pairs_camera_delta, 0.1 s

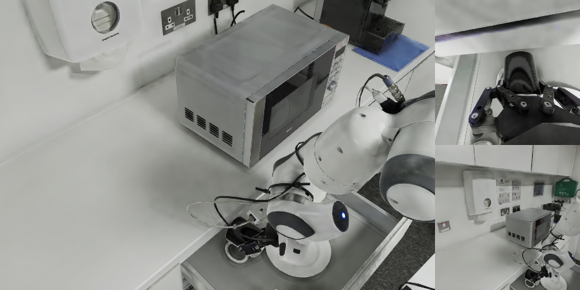R 92 274 1145, -54 35 77, 68 -36 64, 80. Camera 848, 0 -70 -71

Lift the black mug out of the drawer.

position x=+10 y=+3 z=-15 rotation rx=-2.7 ry=+1.8 rz=-0.5 grip=-40
